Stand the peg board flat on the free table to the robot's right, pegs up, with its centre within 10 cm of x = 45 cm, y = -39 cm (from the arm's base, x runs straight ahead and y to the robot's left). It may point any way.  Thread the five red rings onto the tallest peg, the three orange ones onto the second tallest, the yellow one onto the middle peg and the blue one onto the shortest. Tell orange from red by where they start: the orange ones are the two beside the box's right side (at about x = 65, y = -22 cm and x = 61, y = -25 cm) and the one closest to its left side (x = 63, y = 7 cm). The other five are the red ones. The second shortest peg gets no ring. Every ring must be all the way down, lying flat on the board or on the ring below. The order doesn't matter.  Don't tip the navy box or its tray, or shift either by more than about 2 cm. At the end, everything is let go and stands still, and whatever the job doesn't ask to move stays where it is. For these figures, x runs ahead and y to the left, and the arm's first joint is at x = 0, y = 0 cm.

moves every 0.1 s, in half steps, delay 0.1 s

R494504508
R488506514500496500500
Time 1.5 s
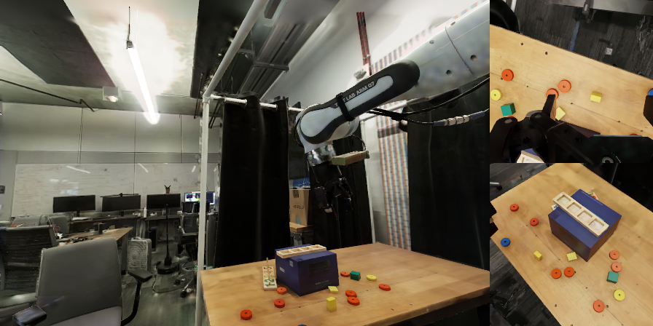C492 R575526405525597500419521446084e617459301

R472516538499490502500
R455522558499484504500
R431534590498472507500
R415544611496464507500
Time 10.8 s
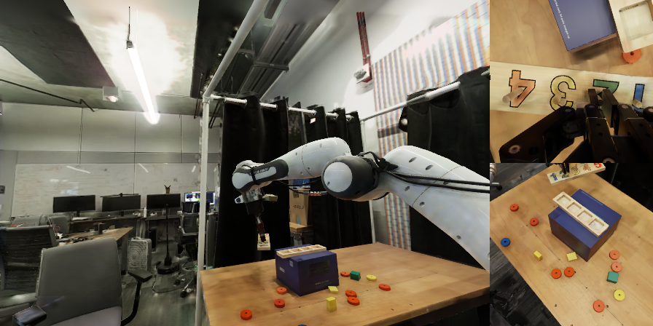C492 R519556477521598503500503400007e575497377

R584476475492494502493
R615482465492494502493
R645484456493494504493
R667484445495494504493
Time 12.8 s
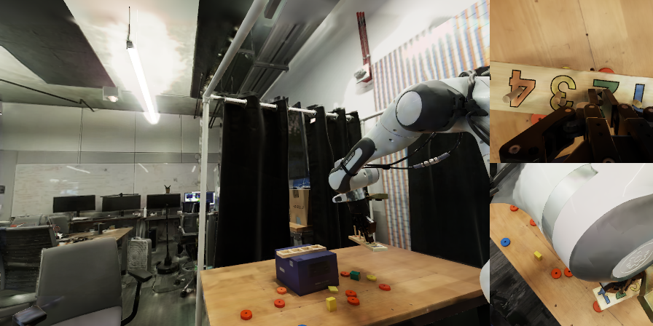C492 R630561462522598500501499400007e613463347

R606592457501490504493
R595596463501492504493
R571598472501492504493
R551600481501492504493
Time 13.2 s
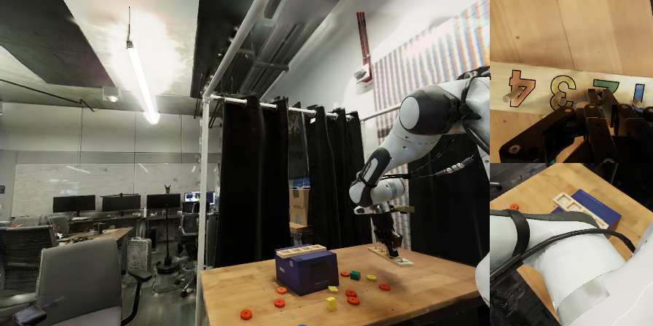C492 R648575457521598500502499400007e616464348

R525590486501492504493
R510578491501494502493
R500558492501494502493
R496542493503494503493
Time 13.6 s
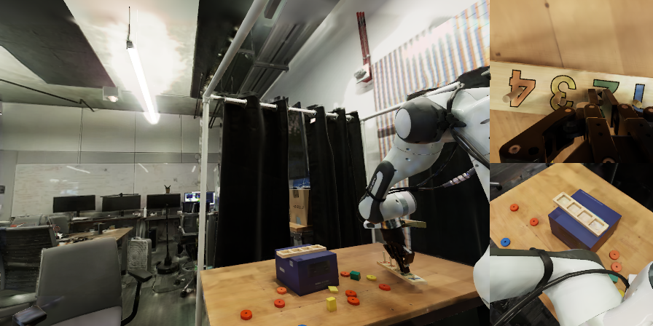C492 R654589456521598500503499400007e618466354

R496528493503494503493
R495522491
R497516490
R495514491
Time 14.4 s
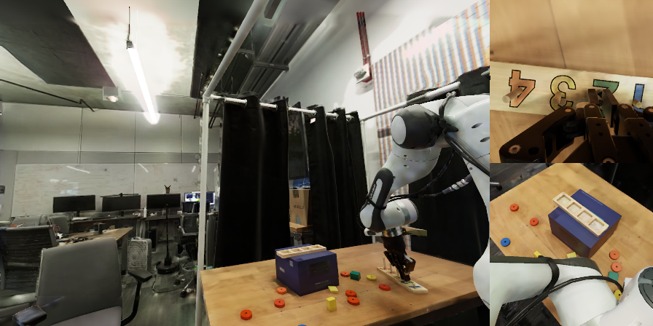C492 R654595457521598501504500400007e618468358

R496504487
R496504487
R494504487
R494504487
R494504487
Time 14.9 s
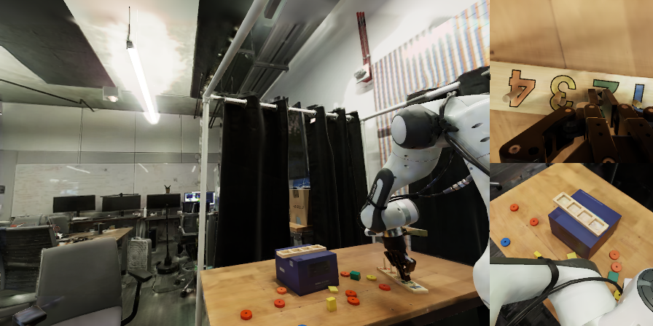C492 R654595457521598502505500400007e618468358

R494504487
R493504490
R493504492
R494504494
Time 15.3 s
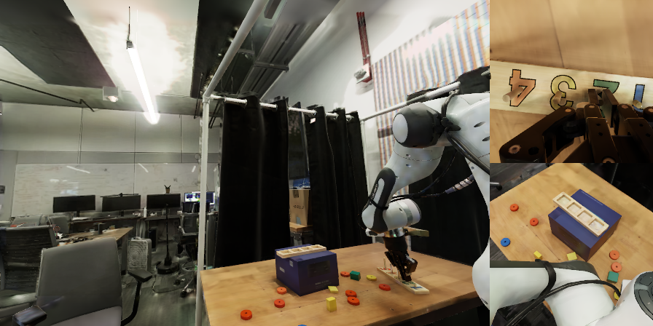C492 R654595456520598502506501400007e618468357

R494504494
R493504496
R493504496
R494504495
R494504495
R494504495
R495504497
R495504497
R495504497
R495504497
R495504497
R495504497
R495504497
R495504497498502501521
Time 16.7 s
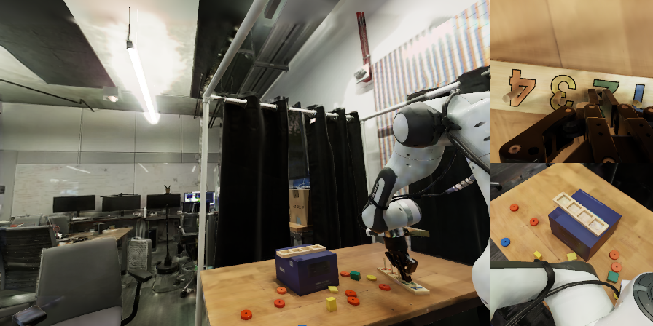C492 R654595455520598502506501400007e618468357

R495504497498502501521
R495502497498502501520
R500500500500500500511
R500500500
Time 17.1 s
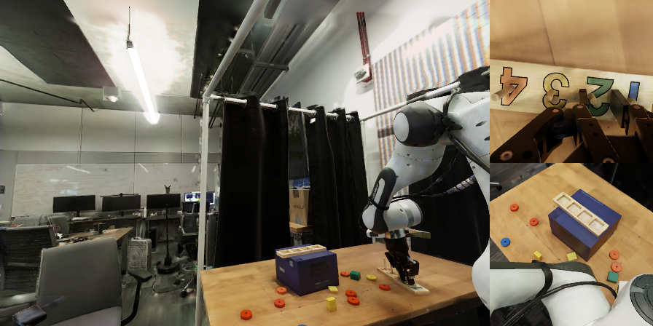C492 R653596453519598501506500400027e618467356

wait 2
R501490502
R501480502
R501452502
R501424504
R499398504
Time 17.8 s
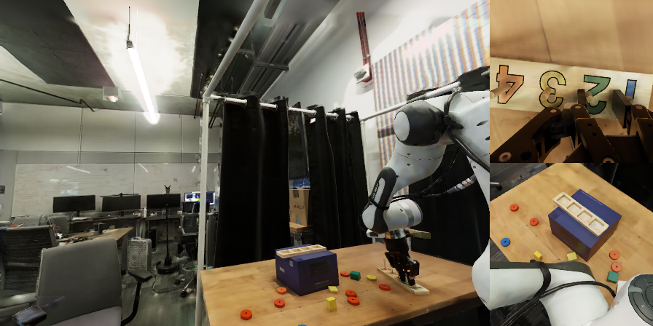C492 R652596452518598500506499400028e618467355

R496382507
R471392502502512501525
R447412497503526503525
R411442487504546505522
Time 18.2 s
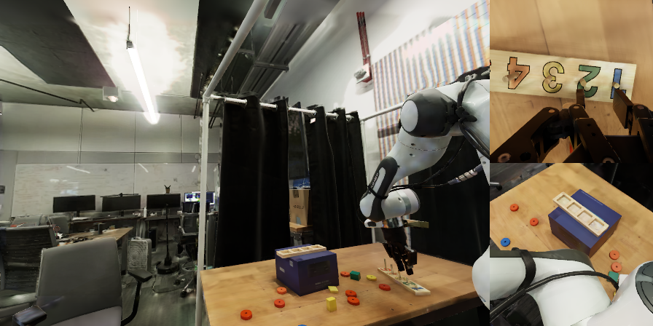C492 R649584450516599499502499400040e617463348

R382466481504562505513
R358482472504580507505
R348490467507592508500
R349488464509600508500
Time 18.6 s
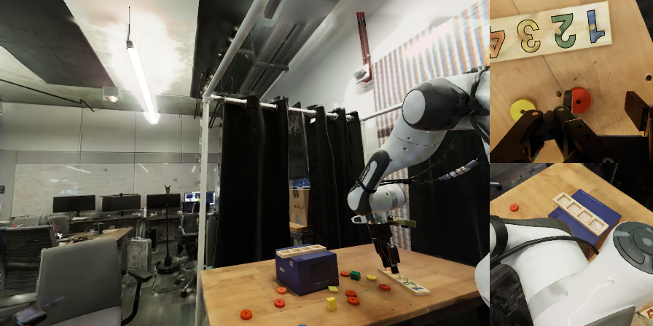C492 R631583446511599495474498403053e615462344

R353486463511602507500
R364484466512598507500
R372486472514592506500
R395496490516582504500
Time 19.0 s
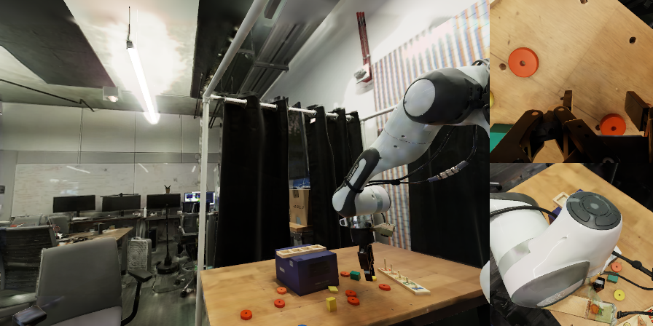C492 R608586439504600493432497426053e611461341

R412508506518574503500
R443520526515560502500
R463526538515550500500
R482522545511536501500
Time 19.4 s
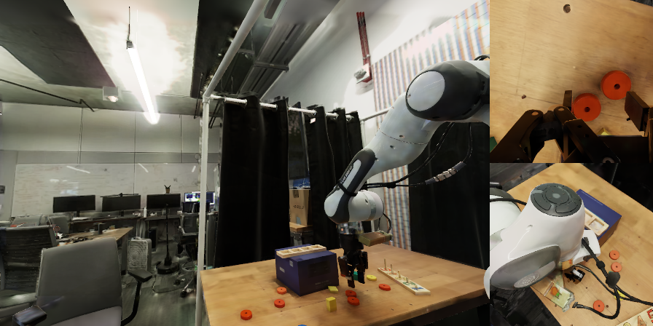C492 R595589436500600497412499453053e609460339

R491518547508524500500
R494506543508516500500
R496496541508510500500
R495488539506508498500
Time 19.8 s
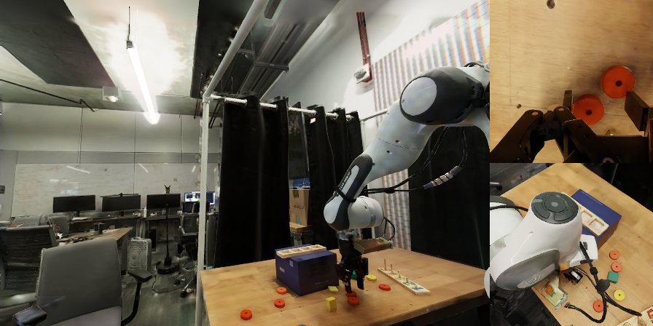C492 R593594437500600498407499462053e609461342

R496484537506506498500
R496484537506506498500
R496484537506504498500
R497486532506504498500
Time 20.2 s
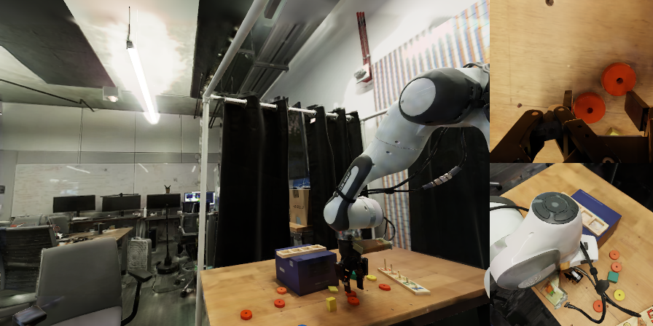C492 R593594438499600499407499464053e609461342

R499492525
R503498516
R506502506
R507502502
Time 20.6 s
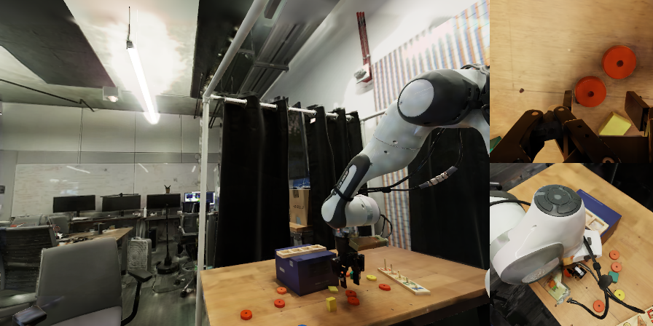C492 R592592441499600501406500466053e608462343

R504502499
hold
hold
hold
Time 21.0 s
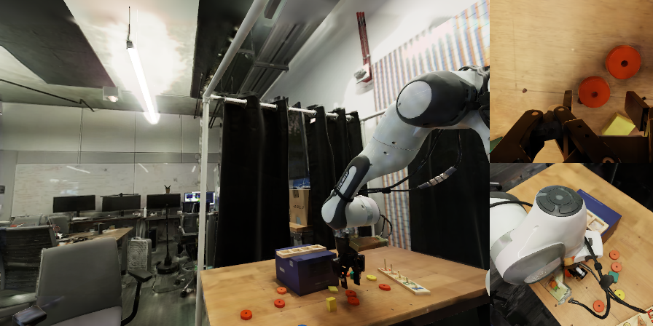C492 R593592442500600501406501466053e608462344

hold
hold
Re501500498
R500500500e500500500
Re500500500
Re500500500
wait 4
R501508502
R499516504
R500526506
R500536508
R498538509
R498536509
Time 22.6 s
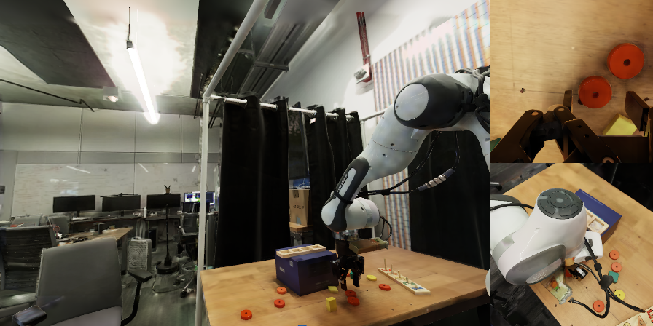C492 R593595442500600502406501465053e608462346

R498530509
R498526509
R500518508
R500512508
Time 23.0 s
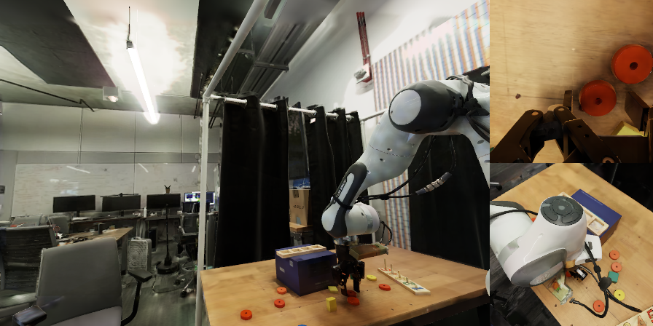C492 R593599443500600502406501465053e607464349

R500508506
R500504506
R500502506
R499502504
R501502504498500501460
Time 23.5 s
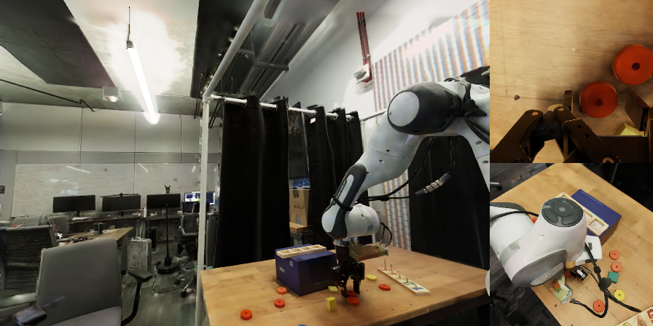C492 R593600443500600502406501465053e607464349

R501502502498500501460
R501502502498500501460
R502502499498500501460
R501502496498500501464
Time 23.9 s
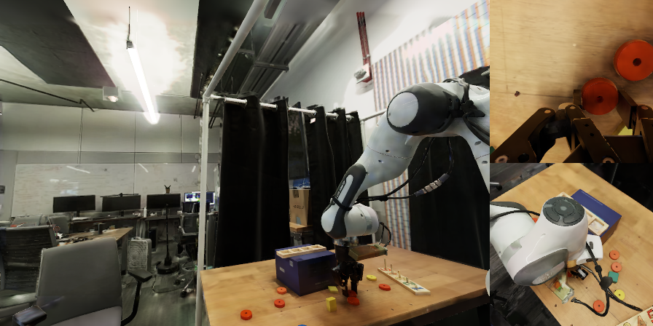C492 R592600444500600502406501465036e607464350

R501502496498500501464
R501502496498500501464
R501502496
R501502496
R501502496
R501502496
R502494491
R502484487
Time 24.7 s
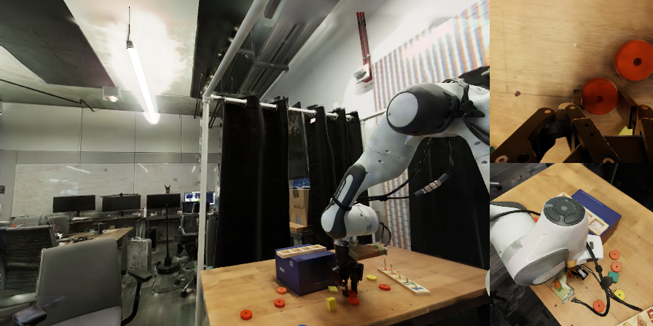C492 R593600444500600502406501466036e607464350

R504458478498502501490
R507432467500504500490
R522408475502508501490
R537392483504510501490
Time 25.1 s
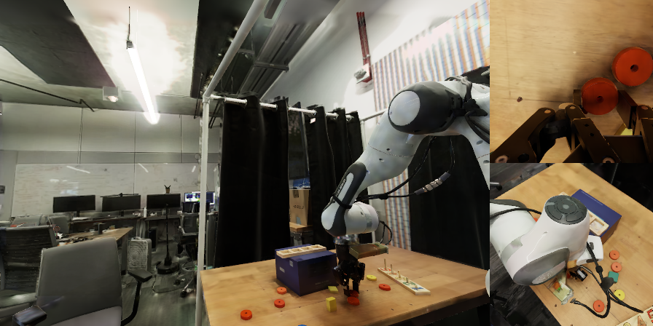C492 R594598442501600499406500466036e608463348

R568398511504514501490
R593412537504516501490
R618434571504516501490
R631454594504514501490
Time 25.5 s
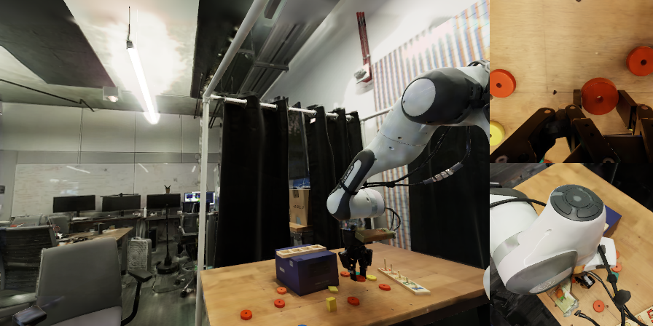C492 R604586444501600499404500473036e611461342

R636468611502512501490
R635478622502512501490
R631484630502512501490
R628486633500510500490
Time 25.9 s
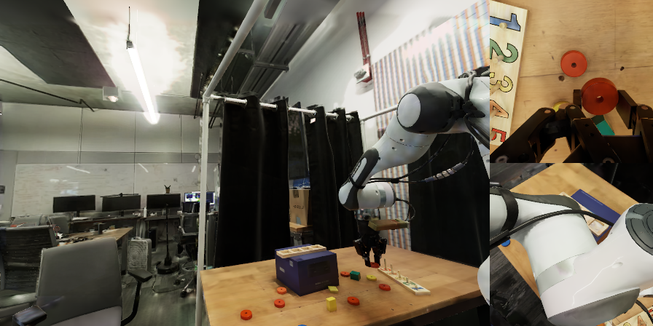C492 R626580457500600501402500482036e614464349

R617486625500508500490
R609484619500506500490
R591488606502504501490
R576492594502504501490
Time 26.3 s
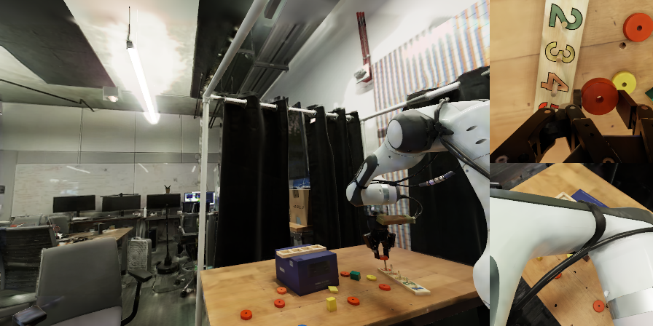C492 R645579472500600500401500489036e618471362

R552504574
R533512559
R516514545
R506512534
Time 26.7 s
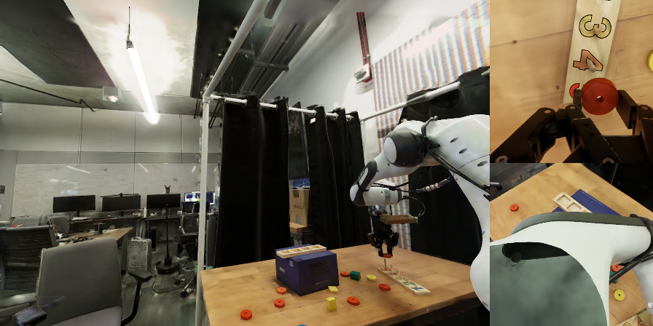C492 R654582481500600500400500491036e621478371

R501502525
R499492519
R498486515
R497486511
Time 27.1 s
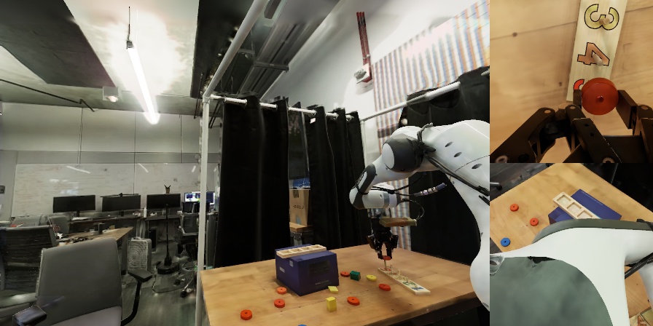C492 R654584483500600499400500491036e621480374

R497486511
R497486511
R498486509
R497490505
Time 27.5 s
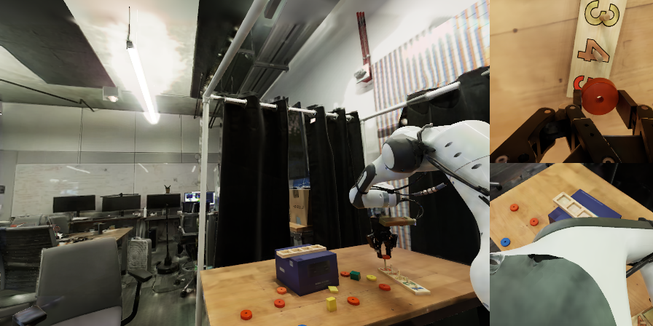C492 R654583484500600500400500491036e621480374

R498496501
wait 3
R501500498
R502502499
hold
hold
R502504499
R502504501
R501504502
R501506502
R501506502
R501506502
R501504504
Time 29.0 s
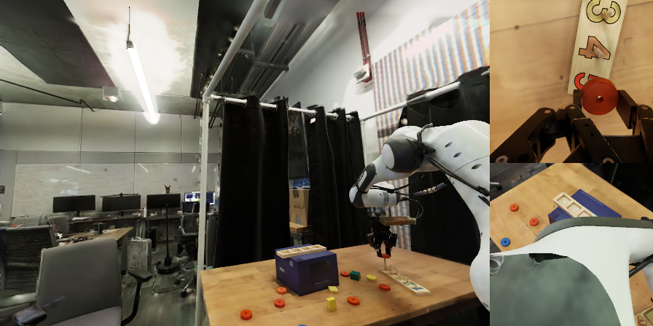C492 R654583484500600501400500490036e622481374

R501504504
R501502504
R502502506
R502502506
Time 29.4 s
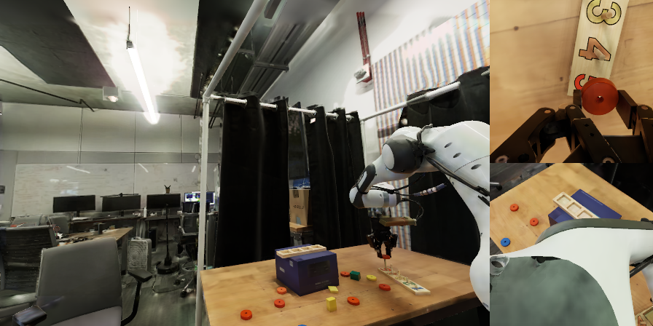C492 R655584484500600500400500490036e622481374

R500502506
R500502506
R500502506
R500502508
R500502508
R502502508
R502504506
R501504504
R501504504
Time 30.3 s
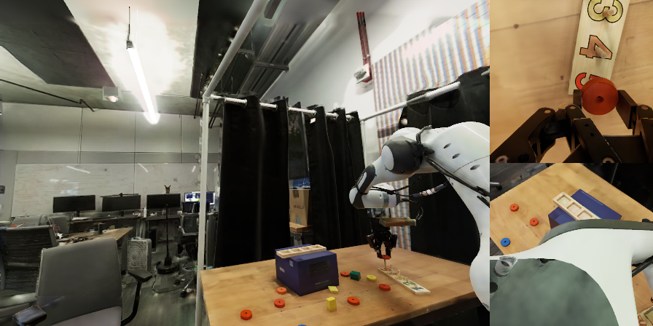C492 R655584485500600500401500490036e622481375

R501506504
R501508502
R501514502
R501518502
R501518502
R500514500
R500508500
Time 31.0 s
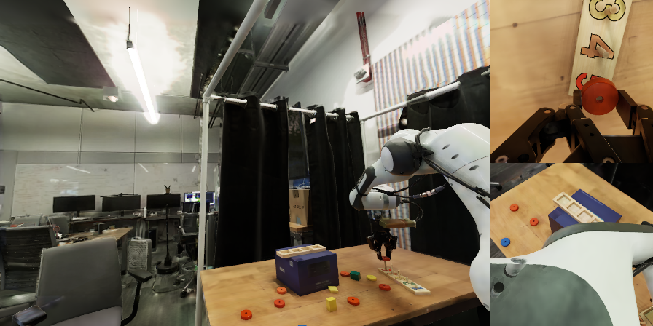C492 R655586485500600500400500490036e622482376

hold
hold
hold
hold
